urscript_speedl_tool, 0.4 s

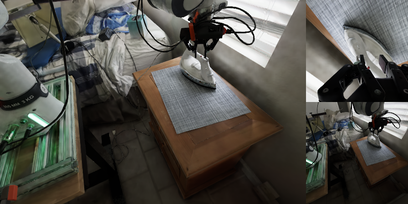R 165 373 598, 12 98 15, -95 7 30, 36. Camera 815, -9 74 67, 99 12 0

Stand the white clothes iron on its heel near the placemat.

speedl(in_tool([0.006, -0.046, 0.012, -0.23, -0.16, -0.66]), a=5)
rq_move(99)
